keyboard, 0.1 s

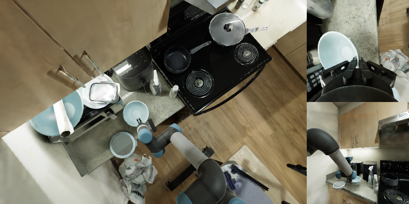R -82 1303 95, -15 94 31, 41 34 -85, 6. Camera 1371, 0 98 19, 100 0 0

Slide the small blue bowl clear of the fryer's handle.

> d1 s3 x6
